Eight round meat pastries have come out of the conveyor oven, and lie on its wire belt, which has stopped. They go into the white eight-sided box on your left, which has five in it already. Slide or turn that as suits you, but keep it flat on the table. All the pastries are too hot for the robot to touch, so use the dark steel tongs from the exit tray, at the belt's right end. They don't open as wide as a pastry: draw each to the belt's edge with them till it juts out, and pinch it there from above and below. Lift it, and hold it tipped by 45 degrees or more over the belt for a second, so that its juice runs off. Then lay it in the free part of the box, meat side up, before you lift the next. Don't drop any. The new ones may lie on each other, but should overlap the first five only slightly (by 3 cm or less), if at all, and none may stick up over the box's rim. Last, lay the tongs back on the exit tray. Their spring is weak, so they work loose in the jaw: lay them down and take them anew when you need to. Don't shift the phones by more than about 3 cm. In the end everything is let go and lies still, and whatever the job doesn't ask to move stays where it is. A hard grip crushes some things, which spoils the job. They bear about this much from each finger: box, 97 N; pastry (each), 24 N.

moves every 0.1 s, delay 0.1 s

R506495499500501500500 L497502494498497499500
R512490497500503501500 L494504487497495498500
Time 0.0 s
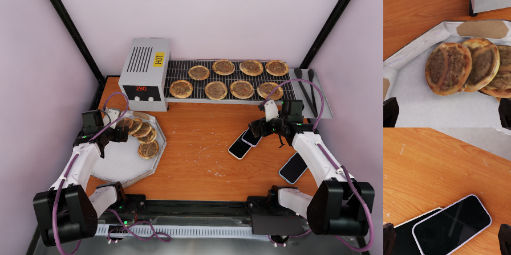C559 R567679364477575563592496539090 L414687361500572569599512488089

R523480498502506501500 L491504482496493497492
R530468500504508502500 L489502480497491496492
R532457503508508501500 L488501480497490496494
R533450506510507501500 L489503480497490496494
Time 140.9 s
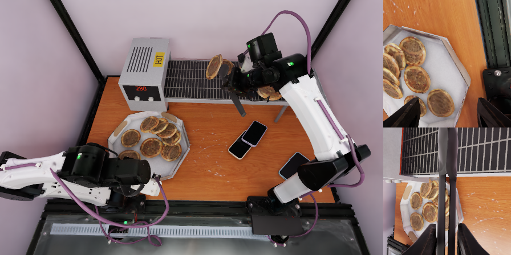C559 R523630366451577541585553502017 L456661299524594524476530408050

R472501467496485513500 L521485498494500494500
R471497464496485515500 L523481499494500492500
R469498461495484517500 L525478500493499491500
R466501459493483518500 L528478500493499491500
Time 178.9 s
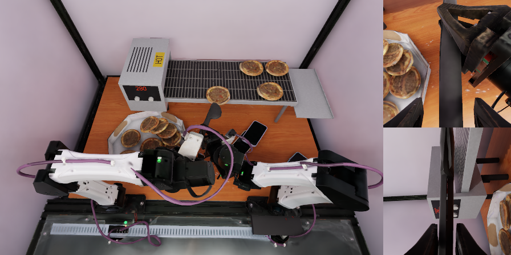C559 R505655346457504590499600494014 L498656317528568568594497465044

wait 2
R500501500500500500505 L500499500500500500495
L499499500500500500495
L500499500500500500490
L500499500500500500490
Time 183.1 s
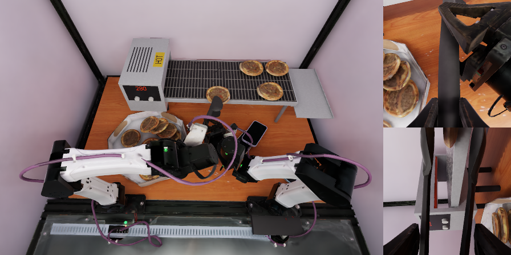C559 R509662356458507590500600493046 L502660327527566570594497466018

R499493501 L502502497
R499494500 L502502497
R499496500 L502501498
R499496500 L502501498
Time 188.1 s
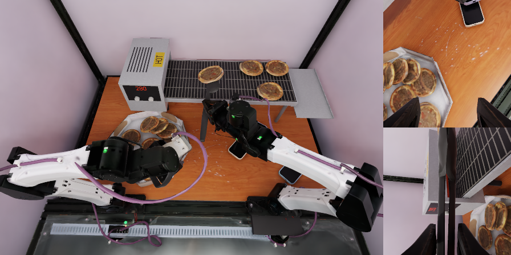C559 R506639361442527577532594491017 L484648310544576548558516420050

R495517500489484472500 L468519486502525521500
R496515500489485472500 L468519487502525521500
R498513501489485472500 L467519487503525522500
R499511501489485472500 L467519487502525522500
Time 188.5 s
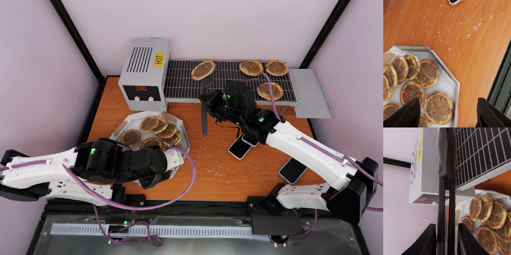C559 R503636363440543567552585492017 L476652306543582538534525409050

R500511501489485473500 L466519488502524522500
R500511500488485473500 L466519487502524522500
R501512499488485473500 L467519488502524521500
R503517496489489478500 L474515491501518517500
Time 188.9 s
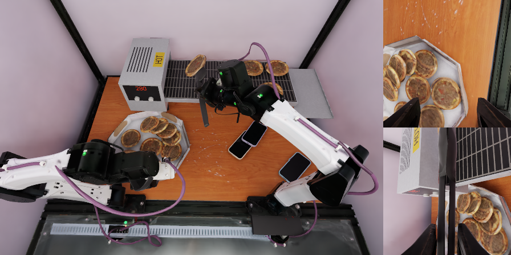C559 R500631366441558557568573497017 L467656302537588531508530405050

R505517496490490480500 L476514492501516515500
R507517496490492481500 L479512492501514514500
R505511500491492483500 L479512493501513514500
R505512500493495487500 L483509494501510511500
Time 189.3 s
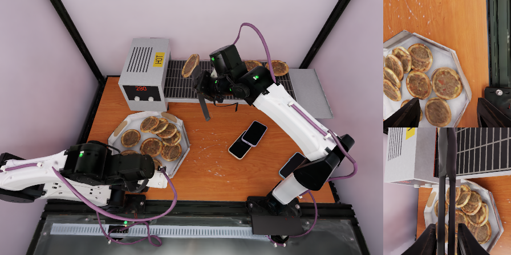C559 R498629366445568549578562501017 L462659300531591527489531406050

R507515498493496489500 L486507496501507509500
R507516497493498491500 L488506497501505507500
R504512500495498492500 L489505498501504507500
R502510503496499494500 L489506499500503507500
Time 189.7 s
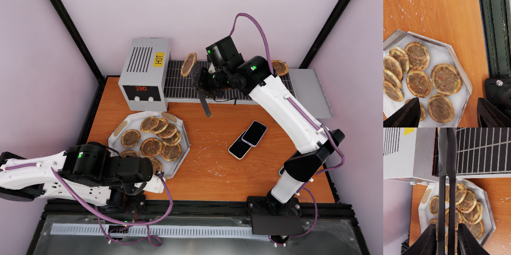C559 R498628367448572546582557503017 L460660299529592525481531407050

R502509503496499494500 L490505499500503507500
R503510502496499494500 L490505499500502506500
R504512501496500495500 L491504499501501505500
R505514500495500495500 L492504500501500505500
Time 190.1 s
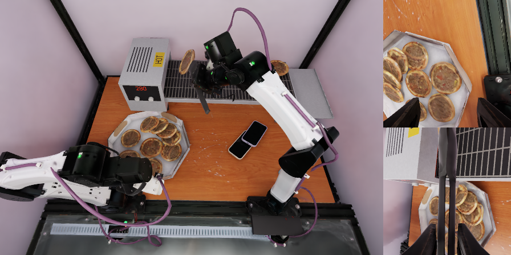C559 R497626368448572545582556505017 L459660299528593524478531407050

R505515499495501495500 L492504500501500505500
R505515499495501495500 L493504500500500505500
R505514500496501496500 L493503500500500504500
R504513500496500496500 L493503500500500504500
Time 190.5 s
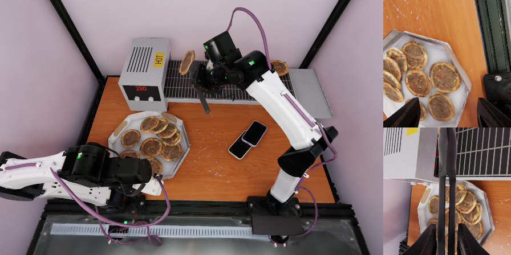C559 R497627368449574544583555504017 L458660299527593524477531408050

R503509500497500497500 L495502501
R502507500 L497501501
R501503499
hold
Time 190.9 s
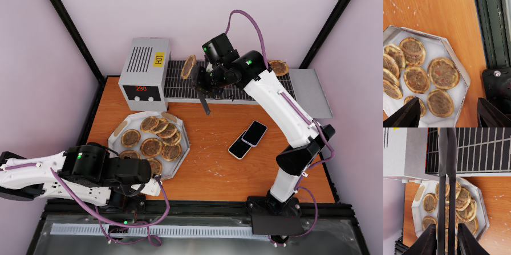C559 R498630368452577542585552502017 L456661299525594524476530408050

R500497500
R500497500
R500497500
R500497500
R500497500
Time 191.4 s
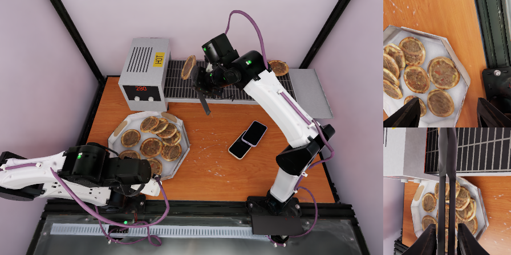C559 R498631368452577542585552502017 L456661299525594524475530408050

R500497500
R500497500
R500497500
R493488495503497506500 L503498499499500499500
R486480491506495511500 L505497498497502500500
R480472481508491516500 L508494498495502499500
R475466472510488520500 L511491498494502499500
R470467464508484522500 L514487498493503498500
R464471459507482523500 L516485498493504497500
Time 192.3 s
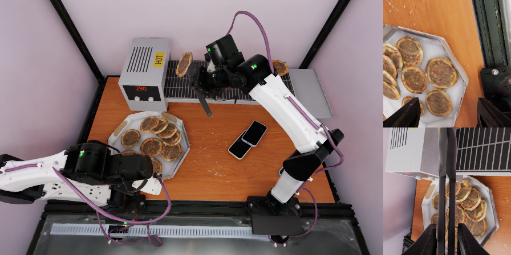C559 R496625364441569542579561510017 L457660299523595521475526407050

R460483459503480522500 L515486499493504497500
R460493460500480520500 L515486499494504497500
R459502462497481518500 L515486499494504496500
R460507463495481517500 L515486499494504496500
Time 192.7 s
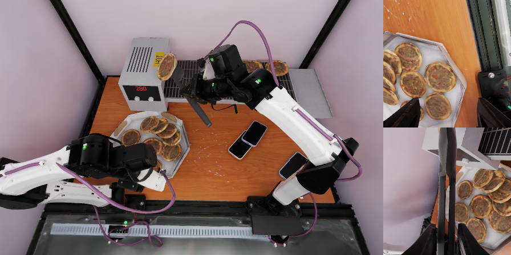C559 R487622353424557532565572524017 L460658299524596515474521406050

R462511463492482516500 L514487500494504496500
R465513463491482515500 L515487500494504496500
R468516465489483514500 L514487501495504495500
R469518465488483514500 L514487501495504495500
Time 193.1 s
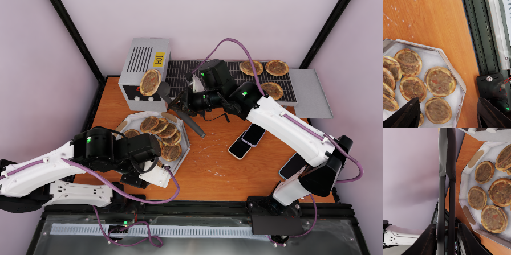C559 R477629344415551515553580527017 L463656300524597509472516405050

R471523467486485512500 L514487502495504495500
R471528469484485511500 L515485502495504494500
R472531471483486509500 L515486502495504494500
R473538473482487508500 L515486502495504494500
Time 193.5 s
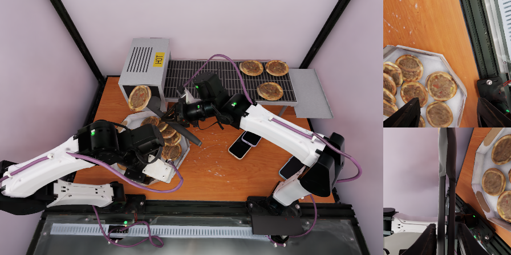C559 R472635337411545502544587523017 L466654301526596505471513405050

R474544474480488506500 L515486503495504493500
R476545473480488505500 L515486504495504493500
R478543473479488504500 L515486505495504493500
R480542472479489504500 L516485505496505493500
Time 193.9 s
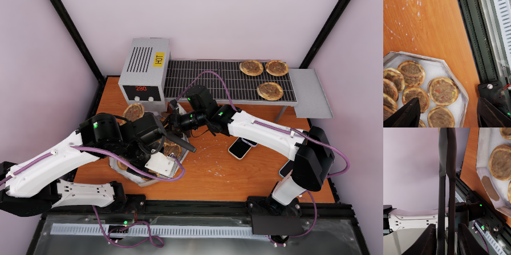C559 R466647332410541487539591512017 L469652303529596501470510405050

R482541472479489504500 L517484505496505492500
R485543471480489503500 L517487507496505492500
R486545470481489502500 L518489509496505492500
R488543471482490502500 L518491509496505492500
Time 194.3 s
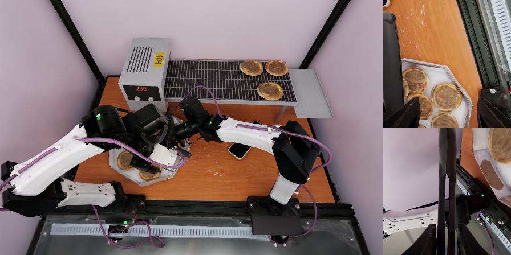C559 R460661327410535473537593496017 L472649306533594497469508405050

R489540474486492502500 L521504511495506493500
R489537478489493502500 L523517513494506494500
R491530482493494502500 L522522513494506496500
R492526483495495501500 L519531509494505498495
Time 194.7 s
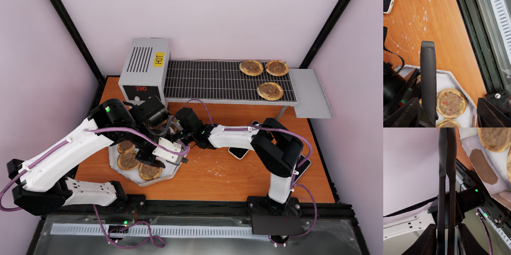C559 R456672324411532466538592487017 L476652310535593492466504406050

R494522483496495500500 L517530505495504498495
R495520482496496500500 L514528502496502497495
R496519483496496499500 L513522502497501497500
R497517484496497499500 L512518500498501496500
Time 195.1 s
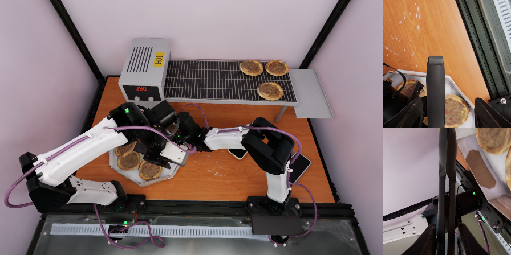C559 R454676323412530465537592487017 L478661312532594486464499407045

R498515484496497499500 L510515498498501496500
R498514485496497499500 L508513495498501497500
R498514485496497498500 L507509494498501496500
R499515485496497498500 L507507493499501496500
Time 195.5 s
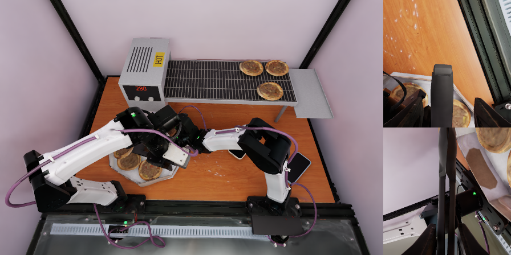C559 R452677322412529464536592487017 L479667312532594486464498407044

R500514486497498498500 L506504494499500496500
R499512487497498498500 L505503492498501497500
R500512487497498498500 L504503492498500497500
R500513487497498498500 L503504491497500498500
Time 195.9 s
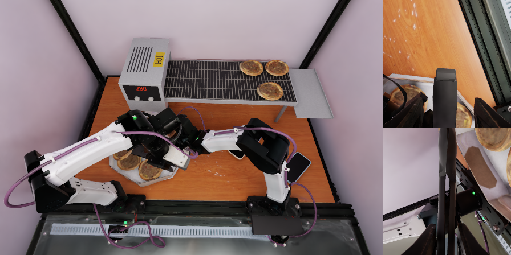C559 R452678321412529463536592486017 L479669312532594486463499407044

R500512488497498498500 L503503492497500498500
R500512488497498498500 L504499493498500497500
R501512489497498498500 L505498494498500497500
R501512489497498498500 L505499494498500497500
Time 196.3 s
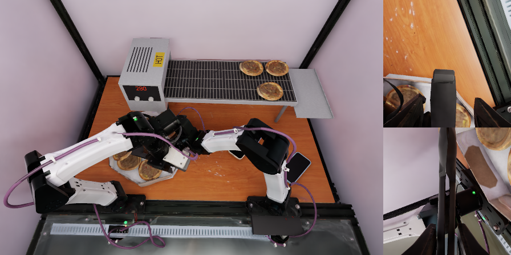C559 R452678320412529463536592486017 L479670311532594485463498407044

R501512490497498498500 L504499494498500497500
R502510492498499498500 L504499494498500498500
R502506496 L503498496
R502501499 L502499498
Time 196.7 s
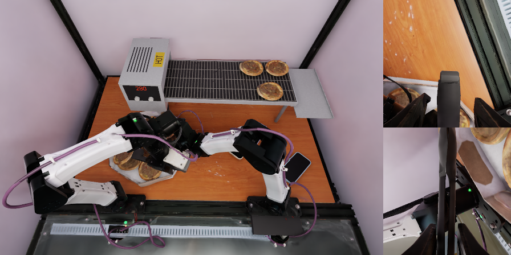C559 R451681318413530461538591485017 L480670310533593484463498407044

R501498501
R500498501
hold
hold
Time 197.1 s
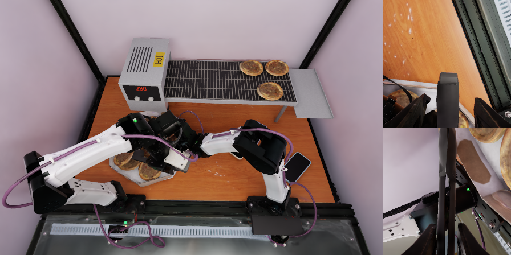C559 R452681317413530461539591485017 L480670309534593484463497407044

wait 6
L500500501500500500495
L500500500500500500495
L500500500500500500490
L500500500500500500490
L500500500500500500490
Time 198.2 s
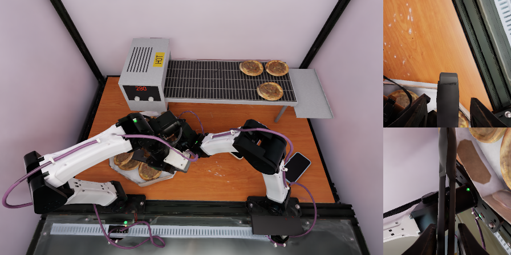C559 R452681317413530461538591485017 L480670309534593484463497407035

L500500500500500500490
L500500500500500500490
L500500500500500500490
L500500500500500500490
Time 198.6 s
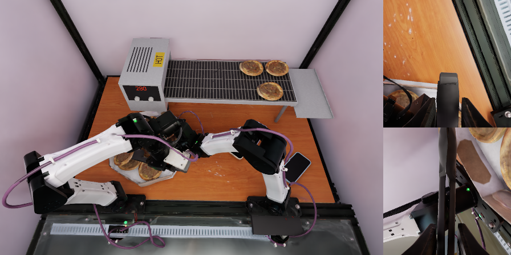C559 R452681317413530461538591485017 L480670309534593484463497407020

L500500500500500500491
L500500500500500500492
L500500500500500500495
L500500500500500500495
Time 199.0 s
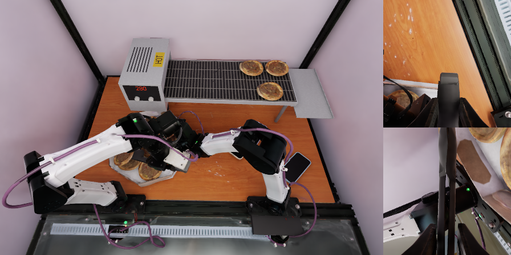C559 R452681317413530461538591485017 L480670309534593484463497407017

R500502500 L500503500500500500505
R499504500501499501500 L501506501501500499500
R499509499500499501508 L501511500
R499514498 L500516499
R500515498500499501514 L501515499
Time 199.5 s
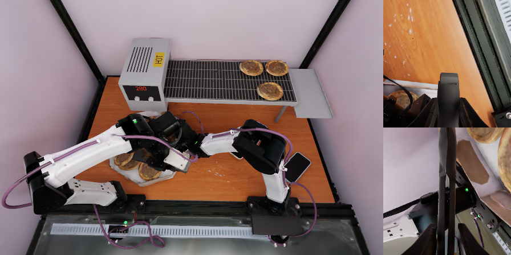C559 R452683317413531461539591485017 L480671309535592484463498407017

R501512498500500502510 L502512499500500501500
R503508498500500502520 L504508498
R504509497500500502512 L505507497
R509506495500500501509 L511505495
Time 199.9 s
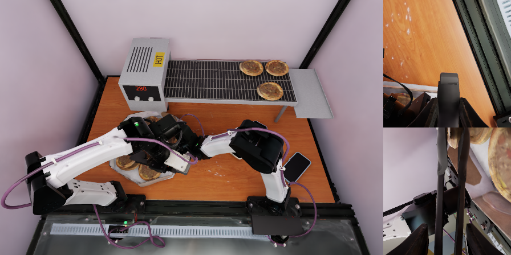C559 R453686317413531461539591485035 L481674309535592484463498407017

R513502493 L516503494
R517497492 L522499492
R520492491 L524494493
R516492493 L521491497501497498500
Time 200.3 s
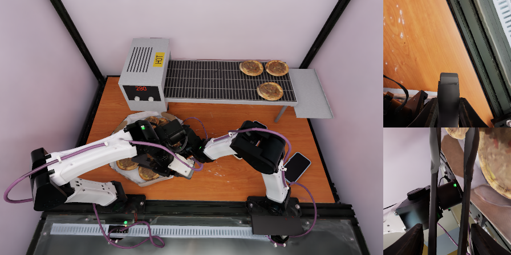C559 R457688314414531460539591485039 L483675306532593482461496408017

R514486494500500501495 L520487498501497498500
R515485495499500500495 L520484497501497499500
R513482497499500500490 L520483498501498498500
R510480500500501501490 L518482499502498497500
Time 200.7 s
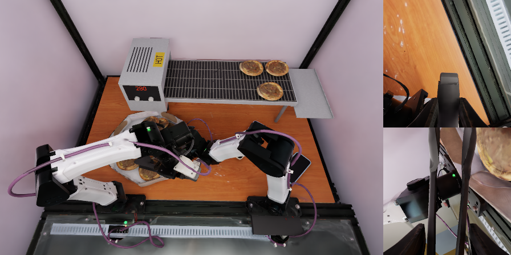C559 R461685311414530459539591485035 L488673303532593482462495408017

R506486502500501500492 L513487502502498497500
R505494502 L509490503502499498500
R504500502 L508494503
R504501502 L507495503
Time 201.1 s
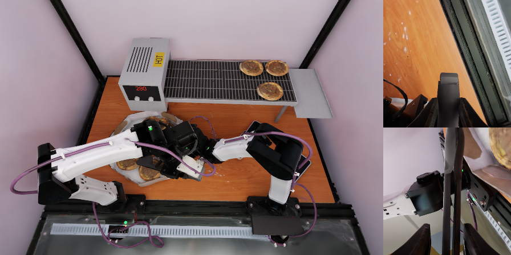C559 R462681311413529460537592486027 L490670303533593482463495407017

R503500503 L507495503
R503499503 L507495503
R502499503 L506495503
R501498502 L506496502
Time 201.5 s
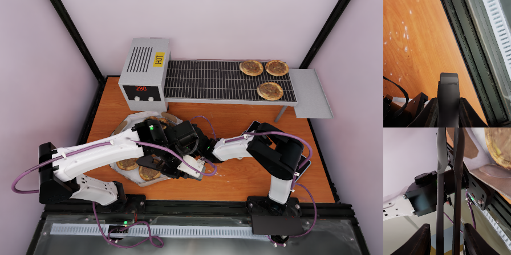C559 R463681311414530459539591485027 L490670303532593483463495407017

L505497501
L504497500
L504498501
L503498501
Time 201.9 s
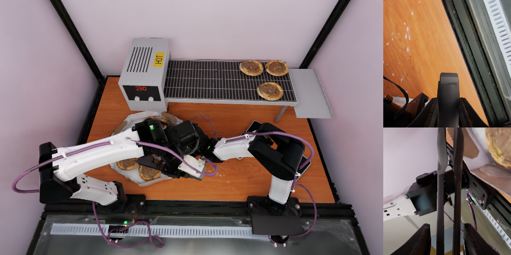C559 R463680311414530460539591485027 L491669303533593483463496407017

L503499501
L503499501
L503499501
L503499501
L502499501
L502499501
L502499500
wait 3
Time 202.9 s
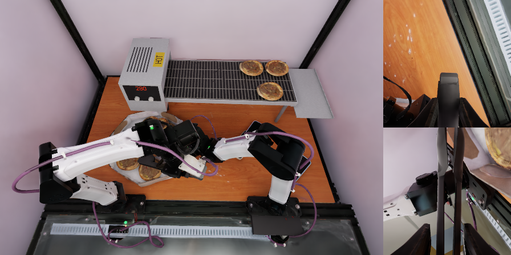C559 R463681311414530460539591485027 L492669304534593484463497407017

hold
hold
R500500500500500501481 L500500499500500500490
R500501500500500500481
R500500500500500501488
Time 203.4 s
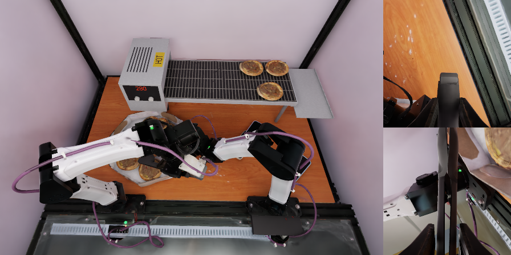C559 R463680311413530460538591485017 L492669304534593484463497407017

R500502500500500500494
R500502500500500500494
R500502500500500500494
L495497499500500501514
